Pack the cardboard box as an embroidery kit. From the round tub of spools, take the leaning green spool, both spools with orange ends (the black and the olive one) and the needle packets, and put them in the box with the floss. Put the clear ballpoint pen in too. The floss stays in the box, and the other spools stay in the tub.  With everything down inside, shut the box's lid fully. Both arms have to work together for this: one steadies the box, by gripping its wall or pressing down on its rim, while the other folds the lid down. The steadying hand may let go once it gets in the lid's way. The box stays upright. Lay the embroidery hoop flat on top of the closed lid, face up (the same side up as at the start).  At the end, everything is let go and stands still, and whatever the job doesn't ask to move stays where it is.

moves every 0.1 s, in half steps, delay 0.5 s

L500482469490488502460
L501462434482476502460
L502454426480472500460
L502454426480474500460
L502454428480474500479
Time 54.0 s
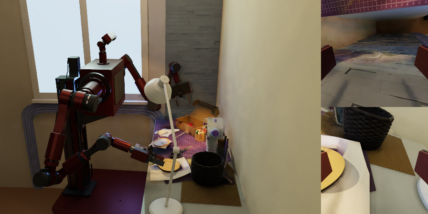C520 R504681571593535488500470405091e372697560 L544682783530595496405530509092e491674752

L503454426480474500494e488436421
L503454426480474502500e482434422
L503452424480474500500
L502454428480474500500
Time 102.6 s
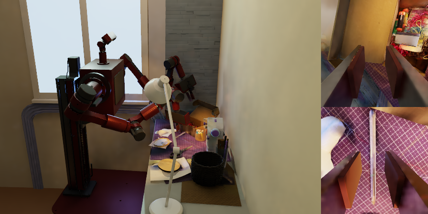C520 R532698696516597520576500436025e461668649 L555660742541591489435520427023e505666765

R487518486500500500495
R487520484
R489520484
R494524491
R498526498
R500516500
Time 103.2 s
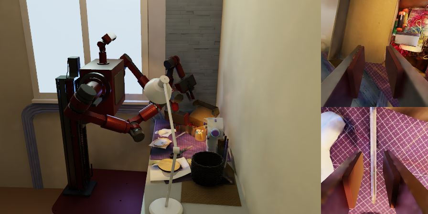C520 R530700695517597520577500436018e460670649 L555660742541591489435520427023e505666765

R500504500500500500495
R500500500500500500495
R500500500500500500493
R500500500500500500493
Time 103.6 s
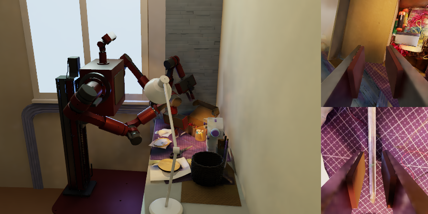C520 R529705693517597520576500436017e457673648 L555660742541591489435520427023e505666765

R500500500500500500495
R500500500500498500495
R500500500500500500495
R495450497500502500505
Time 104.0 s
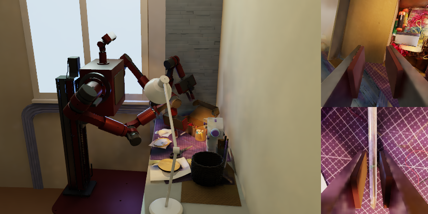C520 R528706693516597520576500436009e456674647 L555660742541591489435520427023e505666765

R488402492
R486390493
R486394491
R493440495
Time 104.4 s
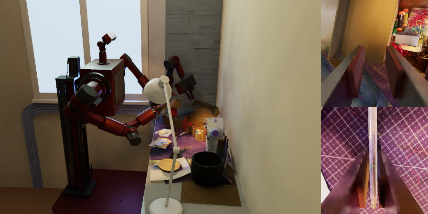C520 R528706693516597520577500436008e458673648 L555660742541591489435520427023e505666765

R500486500
hold
hold
hold
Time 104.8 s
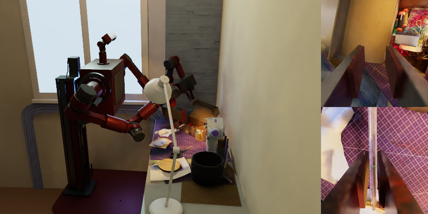C520 R525685690516597519577500436008e461668649 L555660742541591489435520427023e505666765

R502502502500496498500e500502498
R509502506501488496500e503502495
R519502515500478492500e509498492
R529502521500470488500e513496491
R536502527499462484500e516494489
R541502533498456482500e521494484
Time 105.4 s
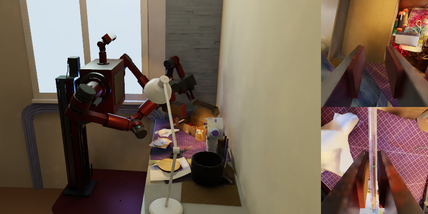C520 R526682690517597519577499436008e464665650 L555660742541591489435520427023e505666765

R544504534498452480500e523492481
R546504534500448478500e523492481
R548502535500448478500e525490481
R548502535500450478500e527488480
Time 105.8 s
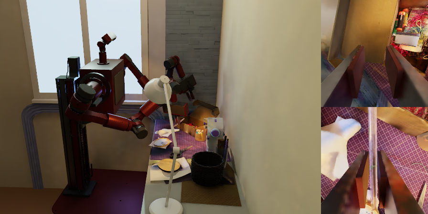C520 R531683695520595524589492456008e465665648 L555660742541591489435520427023e505666765

R546502534499452476500e524490479
R543500530499456476500e522490479
R542500524500460478500e521490482
R539500521500464480500e519490484
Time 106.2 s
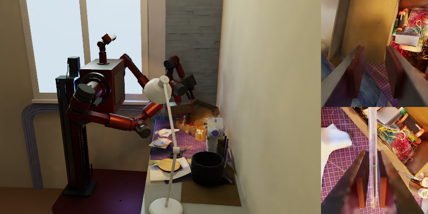C520 R541684703524591532597476494008e470663644 L555660742541591489435520427023e505666765

R534498516500470482500e517490484
R527498513501478485500e514492487
R520500508500484490500e511494492
R511498504501492494500e505496495
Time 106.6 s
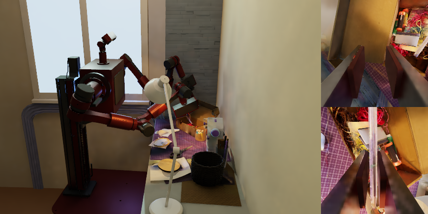C520 R550684710528587541587459527008e475661640 L555660742541591489435520427023e505666765

R504498501e502500498
hold
hold
hold
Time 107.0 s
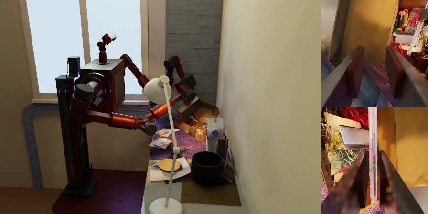C520 R556684714529583547575450542008e478659638 L555660742541591489435520427023e505666765

hold
R502512500
R504524501
R504526501
R504528501
R502520502e488504513
R502520502e487502515
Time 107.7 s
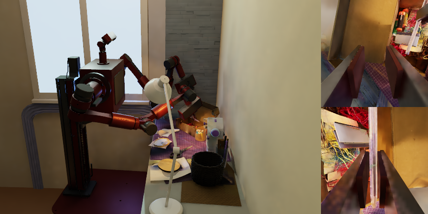C520 R557684714531582548574448542008e478659637 L555660742541591489435520427023e505666765

R504526501
R505528503
R507526503
R504516501
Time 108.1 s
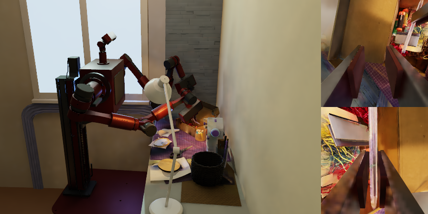C520 R559689713531583547574448542008e477661637 L555660742541591489435520427023e505666765

R500506500500500500514
R500500500500500500512
hold
hold
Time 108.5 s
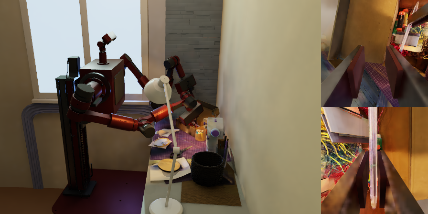C520 R560695714531583547574448542008e476662638 L555660742541591489435520427023e505666765

hold
hold
R485464475
R471428449
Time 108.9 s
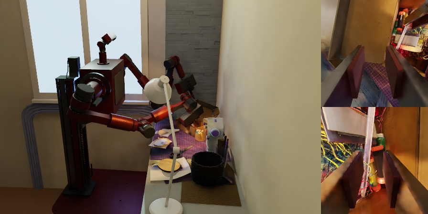C520 R559696714530583547574448542020e476662638 L555660742541591489435520427023e505666765

R467424437500502502495e491514496
R467428435500502502495e493510497
R481462465500500500491
R496492493500500500492
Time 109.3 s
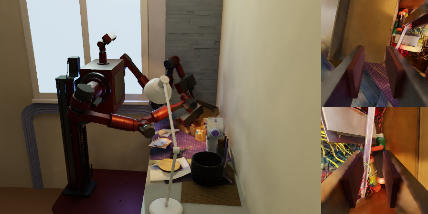C520 R558693713530583548574448543020e475663638 L555660742541591489435520427023e505666765

hold
hold
hold
hold
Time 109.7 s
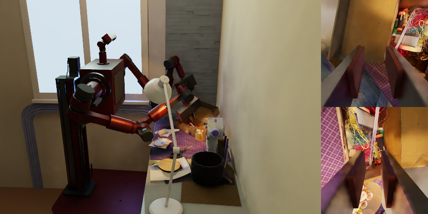C520 R552678701530583547575448542009e475665636 L555660742541591489435520427023e505666765

R500500500502502500500e498504498
R504502499504508501500e496508499
R508506498507516503500e491512498
R509508496511522502500e487518496
R511508496513528504500e485522495
R513510495518534507500e483524495
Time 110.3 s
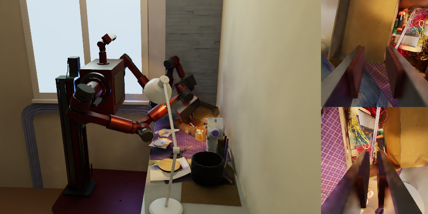C520 R552679701530583548575449542007e474665636 L555660742541591489435520427023e505666765

R515512493520536506500e478528494
R515512493522540508500e474532493
R513510493526542507500e472534493
R513510491528542507500e468536492
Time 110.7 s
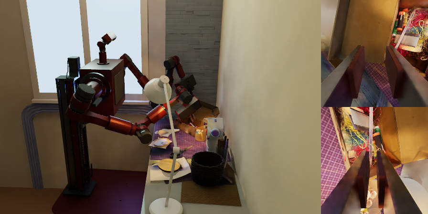C520 R554680701536580549582448524007e472669635 L555660742541591489435520427023e505666765

R510508490530544508500e466536493
R508506488532542508500e466534493
R504504489534540507500e464534491
R502502489534538507500e464532493
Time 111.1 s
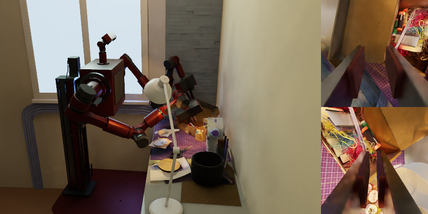C520 R557682699546573549587452489007e467675634 L555660742541591489435520427023e505666765

R500502490532536508500e464528495
R498500490532532506500e466526495
R494498491532528506500e468524492
R495496493528524507500e470520494
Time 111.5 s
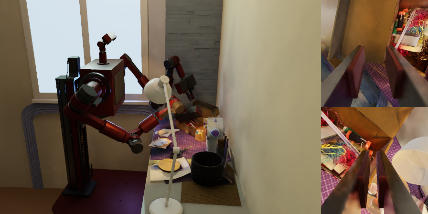C520 R560683697558565549580466450007e460682633 L555660742541591489435520427023e505666765

R495496495523520504500e475516497
R495496495519516502500e477514496
R495498495515512503500e485510497
R497498496509506502500e491506498
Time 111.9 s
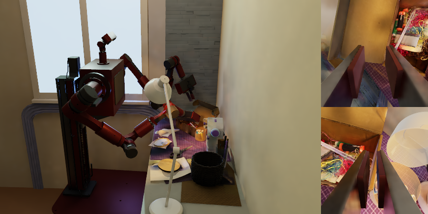C520 R559683695567556548565486426007e453687631 L555660742541591489435520427023e505666765

Re496502499
hold
hold
hold
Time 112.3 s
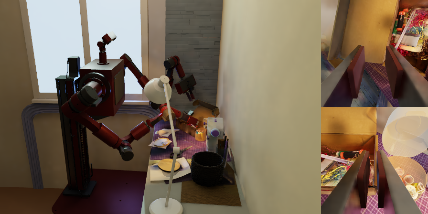C520 R559682694572551548555500417007e448690631 L555660742541591489435520427023e505666765

hold
L509500504498492500500e502498500
L533496514493472504500e507486496
L562490522485448509500e516470491
L580488533480430512500e522456485
L586492542478420513500e523450483
L582498545478418515500e523446481
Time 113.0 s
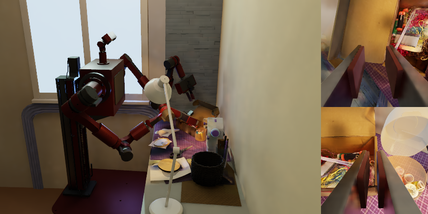C520 R558682694572551548555501416007e448691631 L556660742540591489436520426023e505665765

L569504541480424514500e521446482
L553510532484434513500e515452485
L537510521488452511500e512462487
L521506512493472507500e507476493
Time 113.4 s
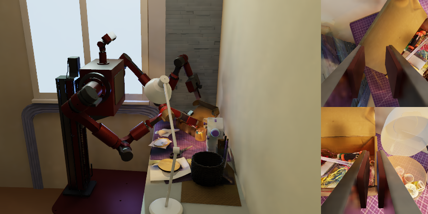C520 R558682694572551548555501416007e448691631 L574659751535594497488501401023e509657762

L507502505498490502500e503490495
hold
hold
hold
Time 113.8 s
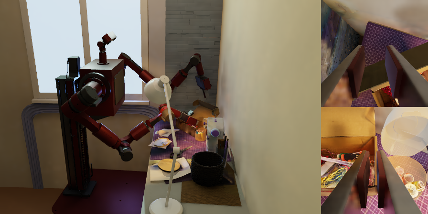C520 R558682694572551548555501416007e448691631 L584661757527596501530492405023e512649760

hold
R500508502500500500495 L500512498500500500492
R502514502500500500495 L498524498500500500492
R504516501 L498528498500502500488
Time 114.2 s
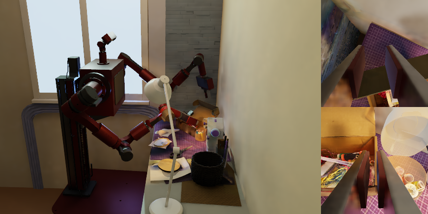C520 R558682694572551548555501416007e448691631 L585661757526597501535492407023e512647759

R502512502 L500516498500502500489
R502510502 L498518498500500500495
R504514501 L498524500
R504516499 L498528500
R502510500 L500526498
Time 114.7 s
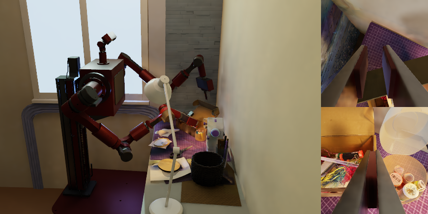C520 R559684694572550547555501416000e447691630 L585665757526597501535491407006e511650759

R502506500 L500524498
R500504500 L498522498
R500504500 L498520498
L500516500
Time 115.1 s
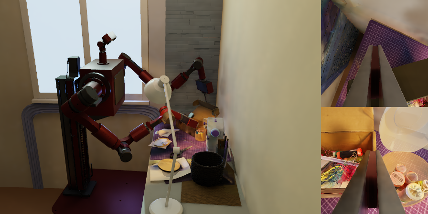C520 R560687694572550547555501416000e447692630 L584670757526597501535491407000e510653759

R500502500 L500516500
R500504502 L498516500
L498514500
L500512498
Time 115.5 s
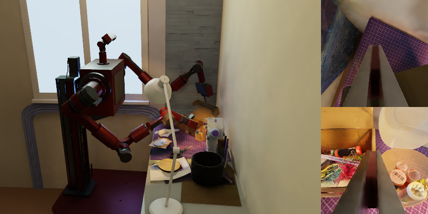C520 R560687694572550547555501416000e447692629 L584674757526597501535491407000e508656759

R500502500 L500510498
L500508500
L500508500
R500502500 L498508500
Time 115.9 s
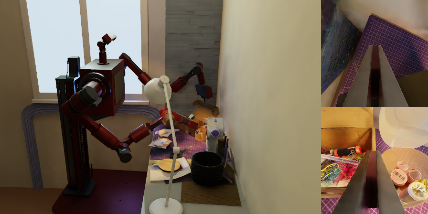C520 R560688694572550547555501416000e447692629 L584678757526597501535491407000e507658759

R500502500 L498506500
R500502500 L500506500
L500506500
R500502500 L500506500
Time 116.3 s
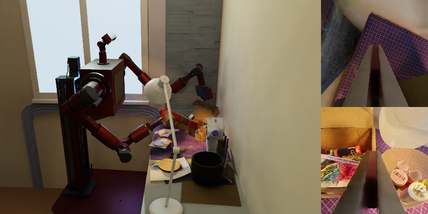C520 R560688694572550547555501416000e446692629 L584679756526597501534491407000e506659759

L500506500
L500504500
R500502500 L500504500
L500504500
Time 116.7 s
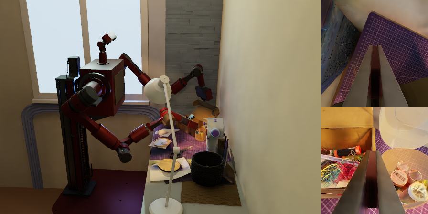C520 R560688694572550547554501416000e446692629 L584681756526597501534491407000e506660759

L500506500
L500506500
R502502500 L500504500
L500504500
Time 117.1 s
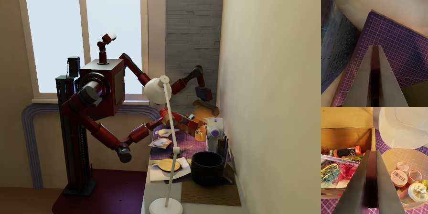C520 R560688694573550547554501416000e446692629 L584682756526597501534491407000e505661759

L498506500
L498504500
hold
hold
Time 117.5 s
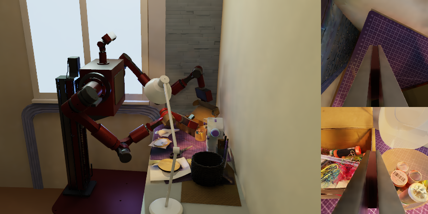C520 R561688694573549548555501416000e446692629 L584683756526597501534491407000e505662759

hold
hold
L495490495
L488482492500498498500
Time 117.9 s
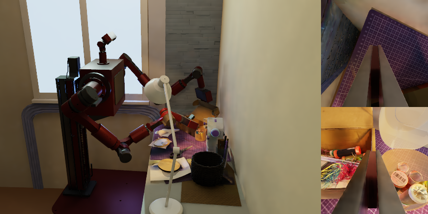C520 R561688694573549548555501416000e446692629 L584683756526597501534491407000e505662759

L486480491
L485478489502500498500
L486482491
L486482491500500498500
L485482489499500496500
L485482489
L484480489500502498500
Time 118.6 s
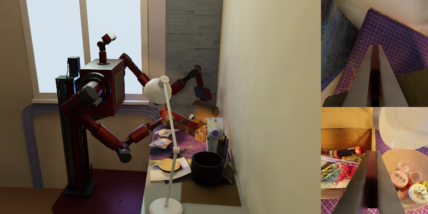C520 R561688694573549548555501416000e446692629 L581679754528596501535491407000e504662757

L484480489
L490490492500500498500
L488492492
L482488489502500498500
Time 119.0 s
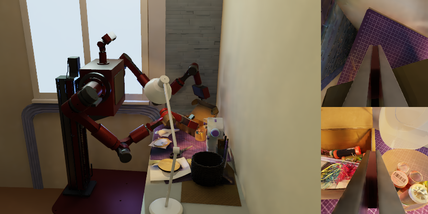C520 R561688694573549548555501416000e446692629 L578674752531595501535490407000e503662754

L481486485501500496500
L481486485
L481486485500500498500
L481488485499502496500
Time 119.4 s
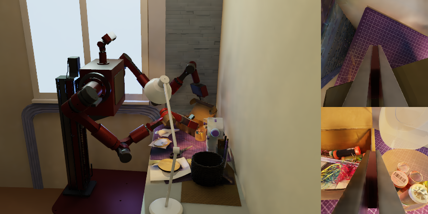C520 R561688694573549548555501416000e446692629 L575671750532595501534490407000e502662752

L486492491
L486496491
L481496485502500498500
L476496484
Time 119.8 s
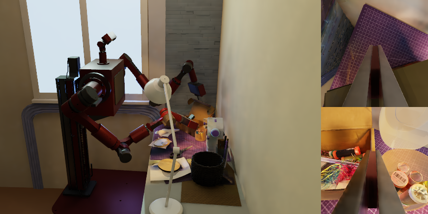C520 R561688694573549548555501416000e446692629 L571669747534594501534489406000e501662750

L476496484499500496500
L478496484
L479496486500500498500
L479500486501500496500
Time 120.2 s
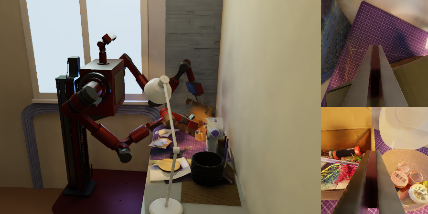C520 R561688694573549548555501416000e446692629 L568667745536593501533489406000e499663748

L478504484
L476506484500502498500
L476504484499502496500
L476504484
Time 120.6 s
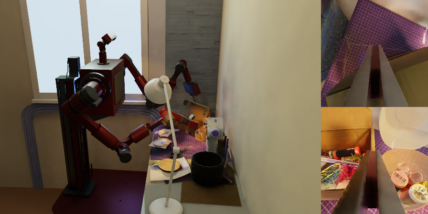C520 R561688694573549548555501416000e446692629 L563666742538593501533488406000e496665745

L479504486500500498500
R498490498 L485504489501500496500
R498478498 L490504490
R500478498 L493504493
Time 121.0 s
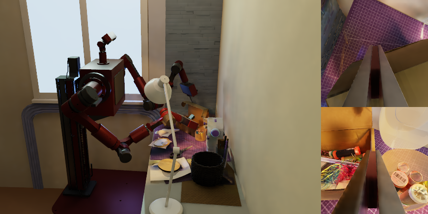C520 R561688694573549548555501416000e446692629 L558667738541591501531487406000e493668743

R492486489 L493504495500500498500
R481492485 L491506494
R480496482 L491506494500500498500
R480496482 L491506494499500496500
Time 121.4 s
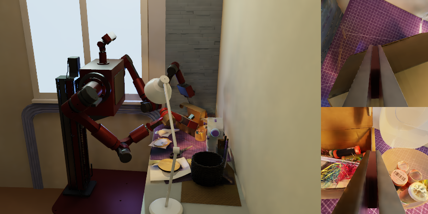C520 R560688694572551547555500416000e446692629 L554668736542591502531487406000e490671741

R480496482 L491506494
R485496487 L491506494
R489496484 L488508492502500498500
R489494478 L486512491501502496500
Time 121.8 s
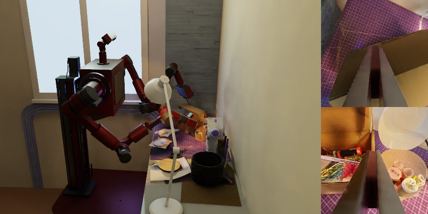C520 R557685691572550547555500416000e445693629 L552669735543590501531487406000e488672741

R491492473 L484516489501502496500
R489494474 L484516489501500496500
R493496485 L491510494
R503496485 L491514496499500496500
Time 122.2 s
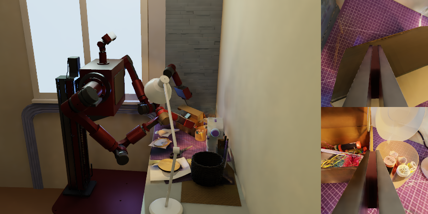C520 R553684688572550548555500416000e443695627 L550670733545589502531486406000e485675740

R506494478 L489520494501500494500
R507494476 L486524493
R507494476 L486524493501500496500
R506494480 L489520494
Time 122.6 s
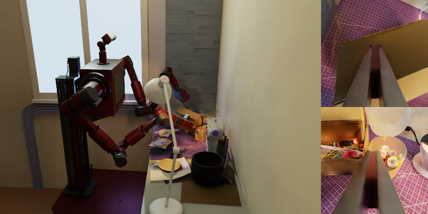C520 R551683683572550547555500416000e442696624 L547673731548588502529486405000e480679740

R507498482 L491520496501502496500
R507500484 L493520497
R505500485 L493518497500500498500
R505500487 L495516497499500496500
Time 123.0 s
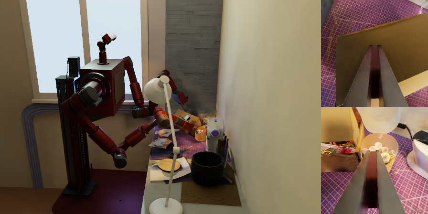C520 R552684678572551548555501416000e443697622 L544677729551586502529485405000e476683741

R505500487 L495516497
R506500489 L496514499502500498500
R504500491 L496512499
R502498491 L496512499500500498500
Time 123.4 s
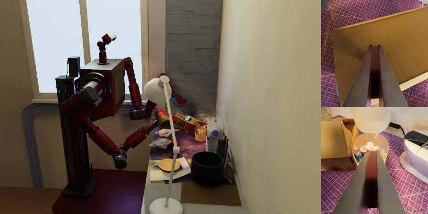C520 R553684675572551548555501416000e444697620 L543681729553585502528485405000e471687743

R503498493 L498506498
L498506500
L500508500502500498500
L500508500
